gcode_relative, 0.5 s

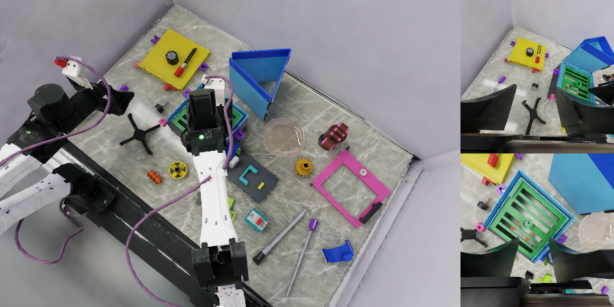R 402 65 158, 52 39 -76, 57 -82 -2, 70. L 305 329 219, 94 13 -32, 21 -95 25, 86. Camera 201 -149 883, 20 15 -97, 58 -81 0

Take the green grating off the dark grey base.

T1 G91 G1 X3.2 Y14.0 Z-2.9 A-1.3 B1.1 C2.0 S70.0
